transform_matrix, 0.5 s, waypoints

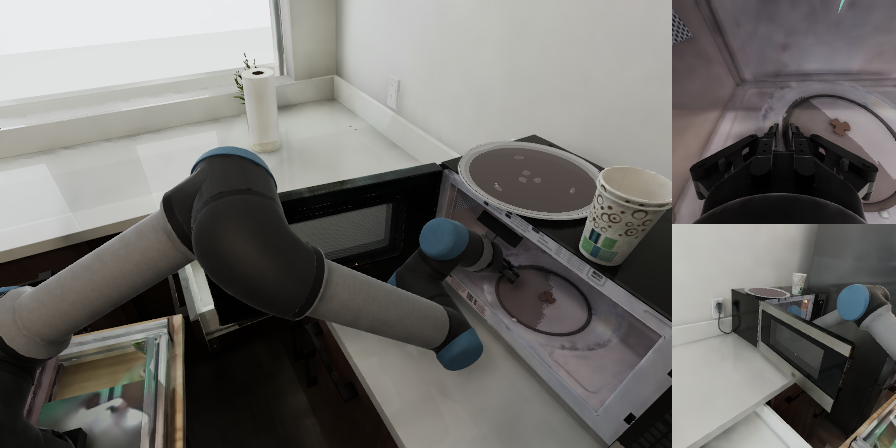R 941 163 78, 78 15 -61, 18 -98 -1, 19. Camera 386 -333 705, 22 75 -62, 96 -29 0
matrix: 0.597 0.181 0.781 0.941 0.105 -0.983 0.148 0.163 0.795 -0.006 -0.606 0.078; gripper: 0.019

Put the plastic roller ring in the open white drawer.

matrix: 0.597 0.181 0.782 0.946 0.105 -0.983 0.148 0.164 0.796 -0.006 -0.606 0.074; gripper: 0.000
